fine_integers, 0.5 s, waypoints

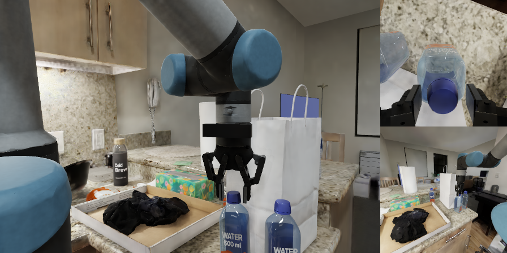R 408 4 179, 0 0 -100, -36 93 0, 44. Camera -45 -268 361, 75 66 -7, 66 -75 -1
40795,429,17942,5695,-30849,37,4351

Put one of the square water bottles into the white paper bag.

40702,333,20682,5709,-30834,26,2018
